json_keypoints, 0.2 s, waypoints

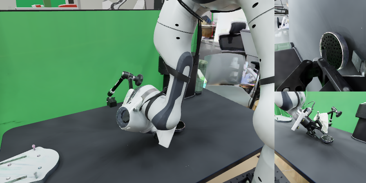R 466 -27 51, 29 -81 -51, -17 48 -86, 48. Camera -146 422 561, 84 -37 -41, -41 -91 0
{"arm": {"points": [430.9, 69.8, 112.6, 471.5, -43.5, 80.3, 459.7, -11.0, 22.2]}}

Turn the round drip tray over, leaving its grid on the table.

{"arm": {"points": [444.0, 57.5, 95.7, 483.8, -55.3, 60.7, 471.9, -21.5, 3.4]}}
